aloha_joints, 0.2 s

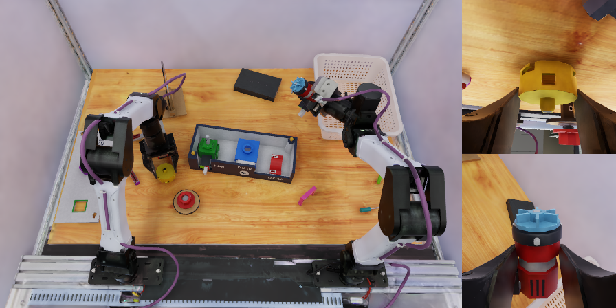R joints 1 91 54 31 -46 -38, 461 -192 241, 68 73 -8, 65 -54 54, 44. L joints -7 124 88 -67 7 -24, 310 234 27, -24 -9 -97, 32 -95 1, 58. Camera -171 17 974, 50 1 -87, 1 -100 0
[-0.118, 2.163, 1.539, -1.173, 0.120, -0.427, 0.68, 0.015, 1.595, 0.941, 0.548, -0.809, -0.660, 0.52]

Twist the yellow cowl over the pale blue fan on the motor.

[-0.117, 2.173, 1.550, -1.185, 0.119, -0.417, 0.21, 0.015, 1.595, 0.941, 0.548, -0.809, -0.660, 0.00]
